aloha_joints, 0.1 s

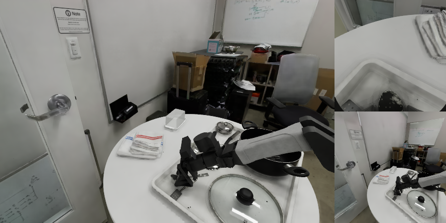R joints 14 178 137 6 -17 -11, 646 208 19, 68 48 -55, 57 -82 -2, 57. Camera 346 590 579, 62 -64 -46, -71 -70 1
[0.248, 3.106, 2.389, 0.099, -0.303, -0.191, 0.77]

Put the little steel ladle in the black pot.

[0.248, 3.105, 2.382, 0.107, -0.306, -0.191, 0.79]
